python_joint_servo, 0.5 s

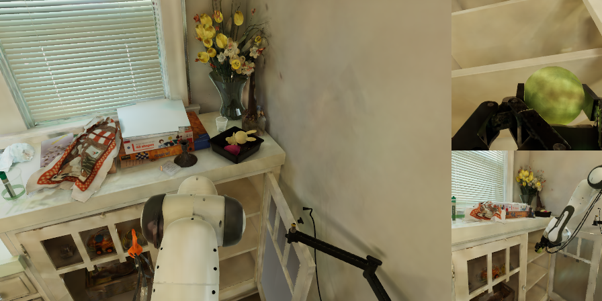R joints -36 58 4 -99 -10 188 3, 639 -373 -273, 45 -21 -87, 44 90 1, 62. Camera -123 -2 718, 67 -46 -58, -57 -82 0
arm.servo_j([-0.629, 1.016, 0.062, -1.730, -0.182, 3.288, 0.055])
arm.gripper.move(0.062)

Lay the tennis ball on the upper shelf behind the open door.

arm.servo_j([-0.616, 1.302, 0.090, -1.356, -0.214, 3.335, 0.029])
arm.gripper.move(0.022)
